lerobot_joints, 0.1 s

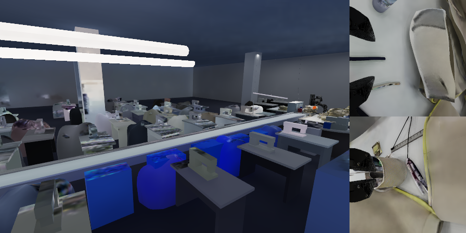R joints -78 -29 101 -64 29 27 79, 597 -342 124, 16 -50 -85, 94 33 -2, 13. L joints 68 22 29 -130 21 16 -24, 210 362 72, 69 -25 -68, -34 -94 0, 67. Camera 5517 -7418 1355, -95 23 -21, 23 97 0
{"right_j1.pos": -78.5, "right_j2.pos": -29.3, "right_j3.pos": 101.3, "right_j4.pos": -64.2, "right_j5.pos": 29.5, "right_j6.pos": 26.5, "right_j7.pos": 78.9, "right_grip.pos": 15, "left_j1.pos": 67.6, "left_j2.pos": 22.2, "left_j3.pos": 29.5, "left_j4.pos": -130.2, "left_j5.pos": 20.9, "left_j6.pos": 15.6, "left_j7.pos": -24.0, "left_grip.pos": 73}

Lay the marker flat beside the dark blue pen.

{"right_j1.pos": -82.2, "right_j2.pos": -33.5, "right_j3.pos": 100.8, "right_j4.pos": -72.1, "right_j5.pos": 30.1, "right_j6.pos": 26.0, "right_j7.pos": 81.5, "right_grip.pos": 8, "left_j1.pos": 67.6, "left_j2.pos": 22.2, "left_j3.pos": 29.5, "left_j4.pos": -130.2, "left_j5.pos": 20.9, "left_j6.pos": 15.6, "left_j7.pos": -24.0, "left_grip.pos": 74}
